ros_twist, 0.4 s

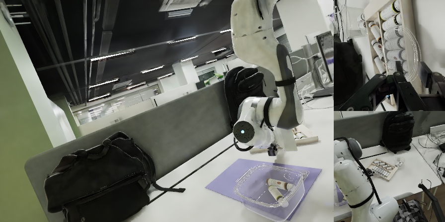R 524 -99 56, 27 -82 -50, -15 48 -86, 31. Camera 63 607 411, 88 -46 -6, -45 -81 -37

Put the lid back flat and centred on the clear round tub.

twist: {linear: {x: 0.005, y: -0.014, z: -0.020}, angular: {x: -0.01, y: 0.01, z: 0.00}}
gripper: {position: 0.050}
